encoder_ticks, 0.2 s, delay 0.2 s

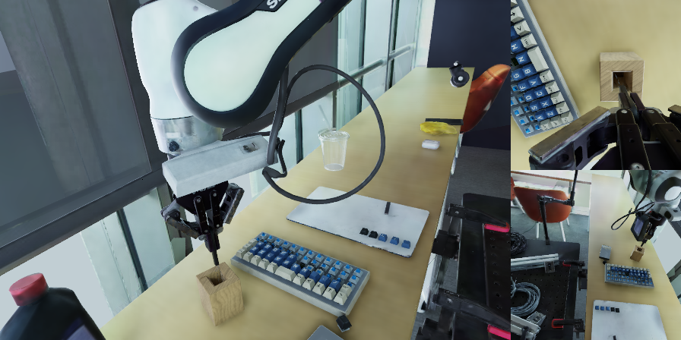R joints 17 48 7 -81 -7 127 50, 667 279 146, -2 -1 -100, 39 92 -2, 8. Camera 352 557 450, 56 -72 -41, -81 -57 -9
2246,2589,2128,1130,1969,3493,2611,8

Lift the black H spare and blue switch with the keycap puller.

2246,2605,2127,1124,1967,3528,2613,0
